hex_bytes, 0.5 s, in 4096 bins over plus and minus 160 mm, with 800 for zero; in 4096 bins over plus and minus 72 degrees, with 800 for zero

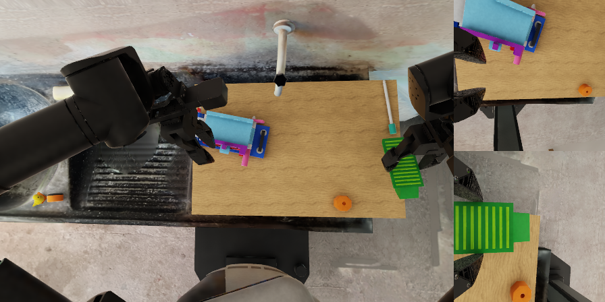R 405 774 39, 3 89 -45, -100 0 -8, 75. L -97 668 77, 36 85 -37, -1 -40 -92, 36. Camera 890, -9 99 12, 100 9 0

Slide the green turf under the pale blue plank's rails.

8057FF7FF800800800A209018BD7D179A8227E89C1
